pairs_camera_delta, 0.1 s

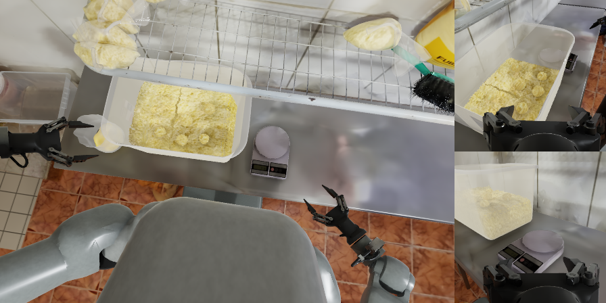R 315 151 791, -53 -66 54, 82 -56 12, 87. L -382 -31 627, 74 -7 67, 27 94 -20, 89. Camera 963, 0 -20 -98

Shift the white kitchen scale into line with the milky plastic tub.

R: position x=+32 y=+3 z=-24 rotation rx=-0.2 ry=+1.0 rz=+2.2 grip=+3 | L: position x=+0 y=+0 z=+0 rotation rx=-0.1 ry=+0.0 rz=+0.1 grip=-1
